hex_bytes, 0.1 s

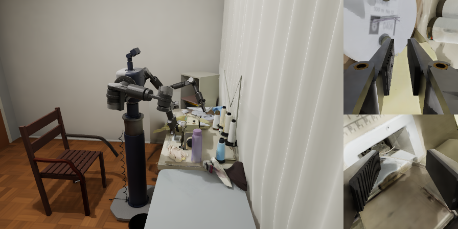R 37 798 1720, 22 86 45, 43 -50 75, 49. L 331 745 2165, 29 71 -65, 29 -71 -65, 15. Camera 849, 0 34 94, 100 0 0

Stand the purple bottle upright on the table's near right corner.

7FB82E7B980080080051C800800800800800800C94
